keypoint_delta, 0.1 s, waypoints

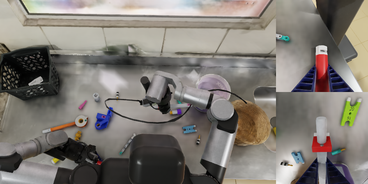R 169 1061 382, 20 98 2, -6 -1 100, 16. L -179 1163 100, 67 68 -29, -40 0 -92, 24. Camera 1181, 1 92 40, 100 -1 0

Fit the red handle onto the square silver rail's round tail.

R501500500498500516500500484 L501453500509500523490500479
